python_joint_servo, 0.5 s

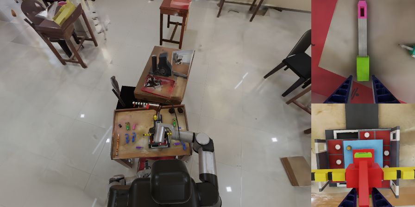R joints -84 -30 69 -89 -65 84 -11, 412 -5 154, 27 1 -96, 0 -100 -1, 20. L joints -22 21 -80 -73 5 55 -5, 165 98 -201, 22 1 -98, 17 -99 2, 29. Camera 51 19 1338, 50 -1 -87, -4 -100 -2
right.servo_j([-1.466, -0.516, 1.209, -1.552, -1.142, 1.474, -0.199])
right.gripper.move(0.020)
left.servo_j([-0.387, 0.374, -1.392, -1.280, 0.090, 0.958, -0.083])
left.gripper.move(0.029)

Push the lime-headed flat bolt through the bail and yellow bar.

right.gripper.move(0.000)
left.servo_j([-0.395, 0.344, -1.392, -1.204, 0.094, 0.913, -0.075])
